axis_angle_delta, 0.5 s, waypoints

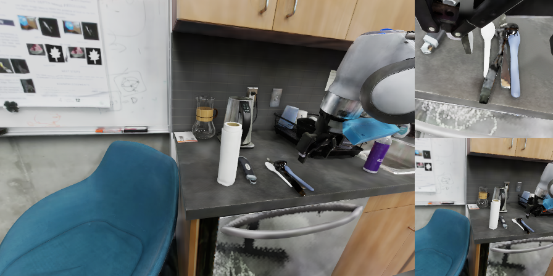R 403 -42 123, 19 -14 -97, -24 -97 9, 88. Camera 185 511 370, 76 -53 -38, -55 -83 7

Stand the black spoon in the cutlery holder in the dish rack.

position: 0.8 1.6 -4.7; rotation: -0.55 -0.04 -0.83 13.7
